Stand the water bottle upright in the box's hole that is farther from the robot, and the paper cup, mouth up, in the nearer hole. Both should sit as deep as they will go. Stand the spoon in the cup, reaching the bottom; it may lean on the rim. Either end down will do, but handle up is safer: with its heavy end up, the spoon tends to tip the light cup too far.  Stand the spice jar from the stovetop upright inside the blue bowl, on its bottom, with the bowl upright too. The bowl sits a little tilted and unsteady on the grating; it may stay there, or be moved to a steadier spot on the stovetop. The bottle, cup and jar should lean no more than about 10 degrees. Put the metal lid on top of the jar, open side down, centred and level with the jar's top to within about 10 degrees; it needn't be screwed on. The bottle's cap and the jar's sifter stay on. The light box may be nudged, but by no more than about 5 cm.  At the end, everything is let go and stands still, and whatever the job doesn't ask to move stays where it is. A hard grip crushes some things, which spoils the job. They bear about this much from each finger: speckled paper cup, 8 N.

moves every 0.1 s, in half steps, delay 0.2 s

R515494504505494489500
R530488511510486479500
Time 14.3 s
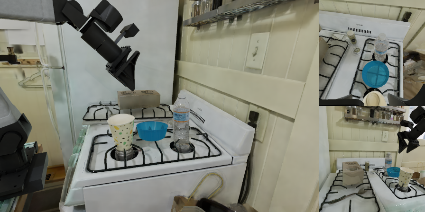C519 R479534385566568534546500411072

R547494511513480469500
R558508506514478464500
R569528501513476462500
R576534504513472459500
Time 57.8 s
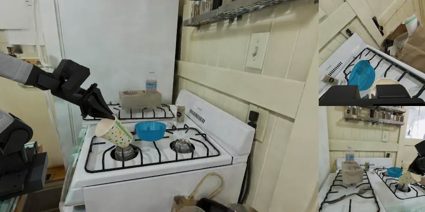C519 R467560379593534489471554421003

R494452502490482502500
R493446505488478504500
R495446506485474503500
R490458514481468504500
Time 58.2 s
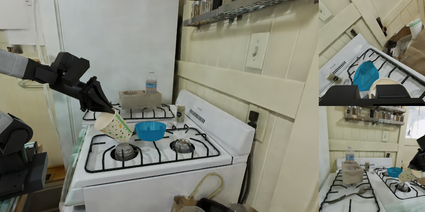C519 R467552380594533494476553418003

R489468522477462502500
R486480532476456500500
R486484536474452498500
R487490541473450499500
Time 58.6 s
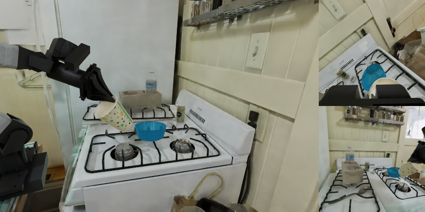C519 R466545382594533505489547412003

R487492545473448499500
R486496546471446500500
R485506545470446502500
R481508542470446502500
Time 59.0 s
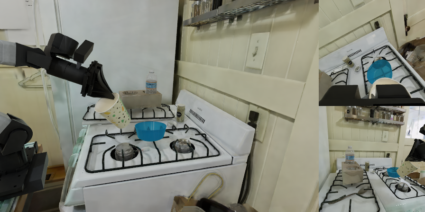C519 R464544388591535522509535407003

R480508541470446502500
R478502539470446502500
R480500538471446500500
R479500536471446500500
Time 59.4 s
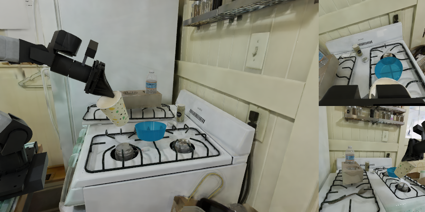C519 R462544393583541538531523408003

R479502536471448500500
R476504536472446502500
R478504535472446502500
R477504533472446502500
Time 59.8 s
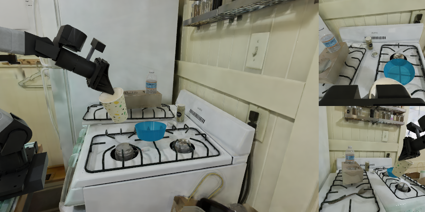C519 R460543398574546549549514414003

R476504531473448499500
R474506533473446499500
R473506531473446499500
R471506532472446502500
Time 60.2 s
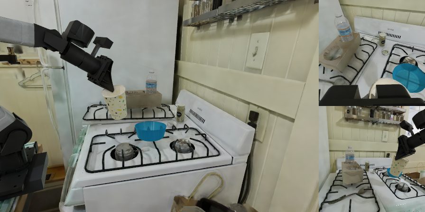C519 R458542403561554559567505426003

R468504534474444501500
R471506525481458501500
R473508521481458501500
R475508517480460502500
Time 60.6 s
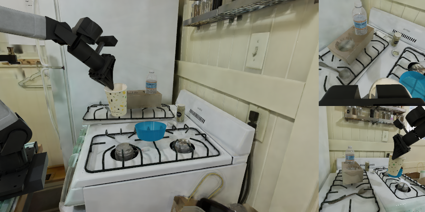C519 R457541408546561564582497443003

R481506515484468501500
R483502517486470500500
R483504514487472499500
R487500516488472501500
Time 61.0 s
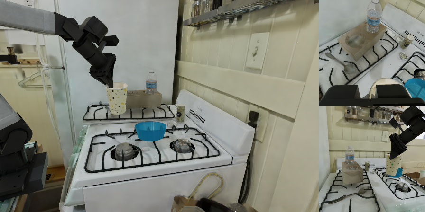C519 R455541411535567565590494457003

R489502512491478501500
R491502511493482500500
R492500513496486501500
R493500515497488499500
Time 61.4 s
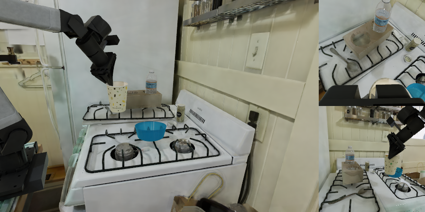C519 R454540413530570565594492466003

R494500512500490500500
R495502506500492500500
R493502505500492500500
R493502505500494500500
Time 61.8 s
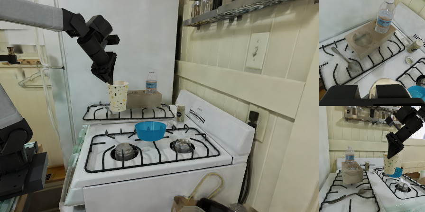C519 R454540414528571565594492468003

R493502505500494500500
R495502503
R497502502
hold
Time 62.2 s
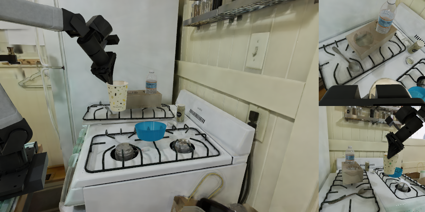C519 R454540415527571565595492469003

hold
hold
hold
R500498510497500502500
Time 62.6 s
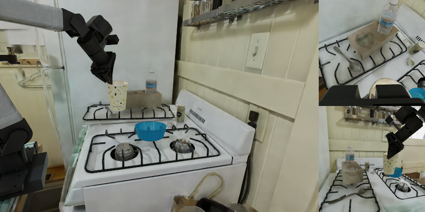C519 R453540415527570566595492471003

R499496520495502503500
R500480546492498503500
R503466561494498502500
R505466553
R505468550497502499500
